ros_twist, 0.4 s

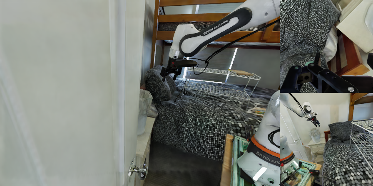R 529 -89 316, 22 -17 -96, 45 89 -6, 88. Camera 196 638 506, 59 -73 -35, -77 -64 4

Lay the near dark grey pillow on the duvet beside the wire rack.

twist: {linear: {x: 0.207, y: -0.089, z: 0.055}, angular: {x: -0.38, y: -0.51, z: -0.30}}
gripper: {position: 0.088}
